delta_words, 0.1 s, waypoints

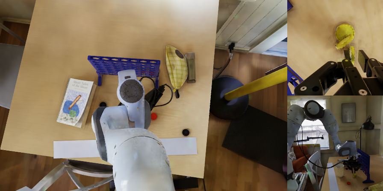R -68 940 152, -9 99 12, -58 5 -82, 21. Camera 968, 0 99 16, 100 0 0

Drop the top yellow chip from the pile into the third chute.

R right 0 tipaway 0 close 21
